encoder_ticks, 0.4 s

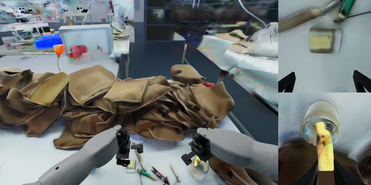R joints -55 -52 81 101 41 -28 82, 544 -264 167, 16 -30 -94, 90 43 2, 23. L joints 36 34 -57 -84 -31 38 77, 574 133 96, 2 -8 -100, -100 1 -2, 85. Torso joints -249. Base. Camera 153 59 840, 82 -1 -58, -1 -100 0
1427,1453,2971,3194,2510,1729,2984,23,2461,2437,1404,1087,1693,2481,2921,85,-249,0,0,2048

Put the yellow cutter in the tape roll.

1402,1447,3025,3202,2531,1722,2987,13,2468,2401,1385,1114,1653,2489,2939,86,-249,0,0,2048
